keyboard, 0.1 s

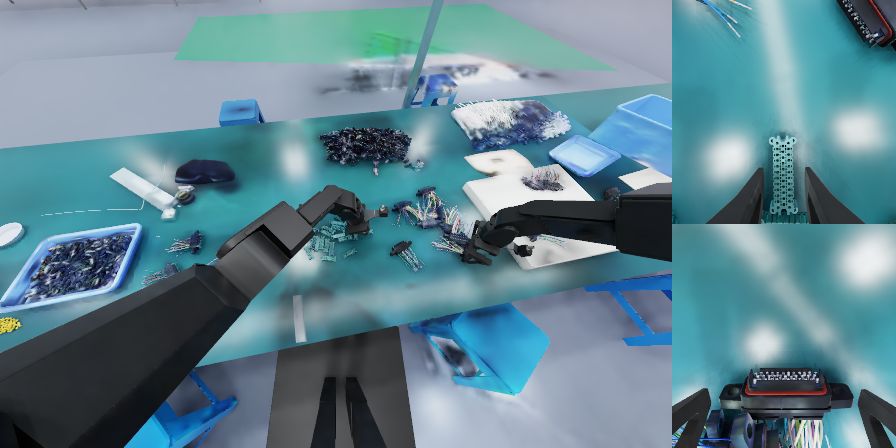R 466 595 246, 4 100 -2, -52 0 -85, 99. L 109 604 324, 45 89 -2, -3 0 -100, 27. Base. Camera 628, 0 87 50, 100 0 0

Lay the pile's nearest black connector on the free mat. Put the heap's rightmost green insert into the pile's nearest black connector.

R> f1 w1 x1 L> f1 x1
